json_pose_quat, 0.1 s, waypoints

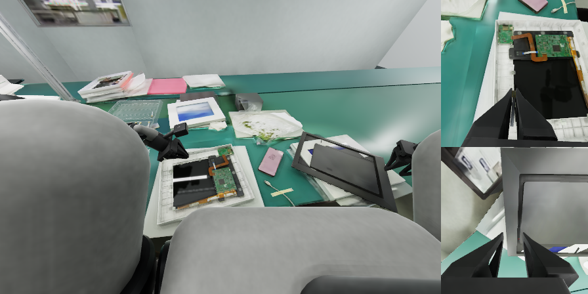R 301 -519 87, 2 -1 -100, 54 84 0, 35. L 385 194 62, 10 -63 -77, -98 -18 1, 6. Base. Camera 62 60 447, 69 0 -72, 0 -100 0
{"right": {"position": [0.301, -0.519, 0.087], "rotation": [0.013, 0.284, 0.959, -0.002], "gripper": 0.035}, "left": {"position": [0.385, 0.194, 0.062], "rotation": [0.221, 0.723, -0.602, 0.256], "gripper": 0.006}, "base": [0.000, 0.000, 0.000]}

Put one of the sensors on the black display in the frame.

{"right": {"position": [0.301, -0.520, 0.087], "rotation": [0.018, 0.282, 0.959, -0.004]}, "left": {"position": [0.353, 0.152, 0.059], "rotation": [0.242, 0.654, -0.679, 0.228], "gripper": 0.002}}
